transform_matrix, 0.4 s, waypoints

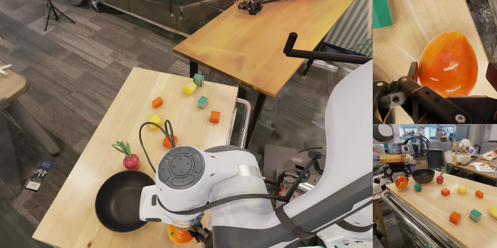R 427 173 49, -1 -1 -100, -87 50 0, 88. Camera 384 329 722, 15 -57 -81, -97 -26 0
matrix: -0.498 -0.867 -0.010 0.427 -0.867 0.498 -0.012 0.173 0.016 0.003 -1.000 0.049; gripper: 0.088

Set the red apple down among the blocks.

matrix: -0.474 -0.880 0.003 0.433 -0.880 0.474 -0.002 0.174 0.000 -0.004 -1.000 0.028; gripper: 0.086
